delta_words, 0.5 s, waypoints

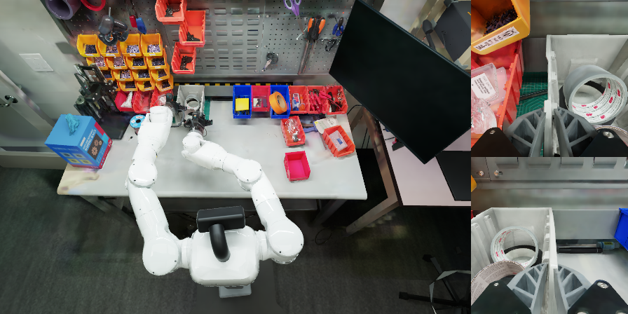R -210 1050 874, 2 28 96, 100 0 -2, 4. L -343 1044 930, 5 59 80, 100 -1 -6, 4. Camera 1189, -2 87 50, 100 2 0

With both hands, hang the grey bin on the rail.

R down 1 tipaway 0 open 18 L down 2 near 1 tipaway 0 open 18
